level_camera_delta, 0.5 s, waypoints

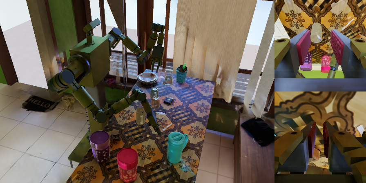R 162 1266 1314, 38 92 -1, -3 3 100, 11. L 145 988 1748, -18 86 -47, 94 0 -35, 31. Camera 1345, 0 56 83, 100 0 0

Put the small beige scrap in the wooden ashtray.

R444513524502504533544 L500500500500500500501
